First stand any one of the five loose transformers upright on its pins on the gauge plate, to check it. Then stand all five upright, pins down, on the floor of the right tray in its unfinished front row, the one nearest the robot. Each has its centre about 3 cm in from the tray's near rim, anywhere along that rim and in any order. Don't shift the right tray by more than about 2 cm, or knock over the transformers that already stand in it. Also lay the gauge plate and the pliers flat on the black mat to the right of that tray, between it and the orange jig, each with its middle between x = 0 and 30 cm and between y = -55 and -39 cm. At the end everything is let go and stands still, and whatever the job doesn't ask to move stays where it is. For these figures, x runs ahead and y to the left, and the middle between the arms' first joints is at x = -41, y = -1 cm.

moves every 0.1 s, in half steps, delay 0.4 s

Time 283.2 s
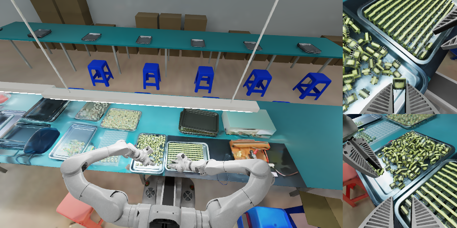C547 R507788380439570538563514576035e621681314 L475796381544589515556486418023e387673323

R474508496519456517500e492566527 L533504490515544479500
R477518491515460515500 L531506488515544481500
R479516489511468511500 L523506488511534485500
R483514491509476509500 L519506491507524490500
R492510493504486506500 L510506493504512496500
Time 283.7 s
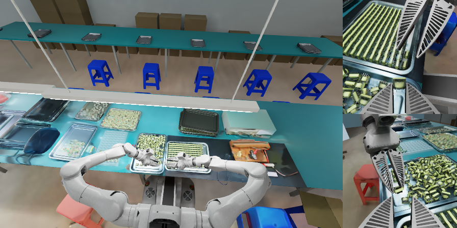C547 R499785381416551518524504597035e622694315 L485795380565576504512495401023e384680323

R498508494 L502504494
R500504496 L500502496
L500500496
L500500496
L500500496
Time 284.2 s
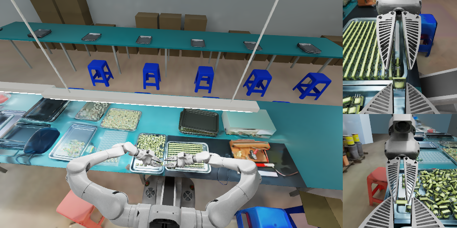C547 R496787380411545506507499600035e619701320 L489796379571570497495501400023e387683328

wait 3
R492508499
R484516499
R482520501
R484518501
R486514501
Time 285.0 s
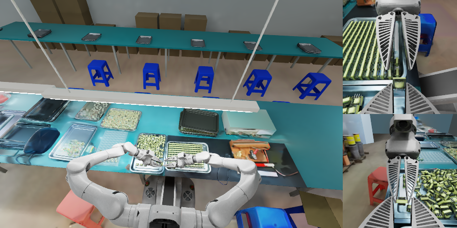C547 R495787379411544506506499600035e618702321 L488796379571571497494501400023e387683328

R490512501 Le508490507
R494508502 Le508490507
R498504502 L503492512
R500500502502502500482 L502498506
R500500502502502500482 L500504500
